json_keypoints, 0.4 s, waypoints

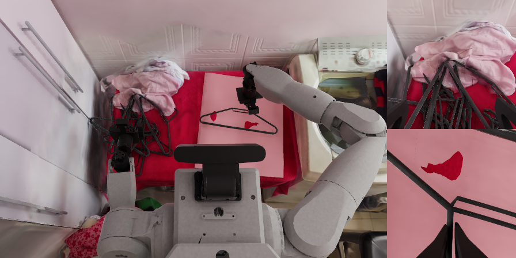R 562 -181 115, -16 -8 -98, -10 99 -6, 8. L 461 334 160, 92 1 -39, 1 -100 0, 89. Camera -14 39 1339, 35 2 -94, 0 -100 -2
{"right": {"points": [581.5, -171.9, 233.5, 563.6, -194.8, 116.2, 560.8, -167.4, 114.6]}, "left": {"points": [350.8, 332.6, 205.9, 462.0, 279.0, 159.7, 461.0, 388.2, 159.6]}}

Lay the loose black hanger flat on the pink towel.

{"right": {"points": [583.6, -181.8, 191.9, 565.1, -204.0, 74.9, 561.5, -181.6, 73.4]}, "left": {"points": [350.6, 332.7, 206.0, 461.9, 279.1, 159.9, 460.8, 388.4, 159.8]}}
